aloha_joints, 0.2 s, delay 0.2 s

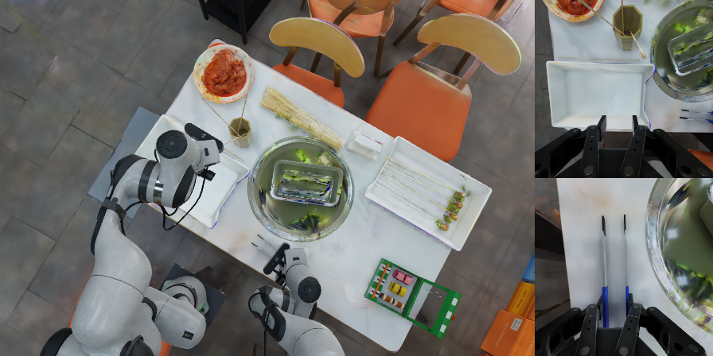R joints 30 14 21 -156 38 179 -71, 290 36 15, 5 21 -98, 99 -12 3, 40. L joints 6 -21 14 -140 6 119 15, 400 431 279, -1 0 -100, 0 -100 0, 45. Camera 352 144 1475, 12 8 -99, 52 -85 0
[0.100, -0.364, 0.237, -2.442, 0.111, 2.069, 0.265, 0.51, 0.525, 0.246, 0.363, -2.719, 0.660, 3.125, -1.240, 0.45]

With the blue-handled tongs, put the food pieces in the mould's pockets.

[0.100, -0.364, 0.237, -2.442, 0.111, 2.069, 0.265, 0.51, 0.528, 0.235, 0.362, -2.729, 0.659, 3.121, -1.236, 0.44]
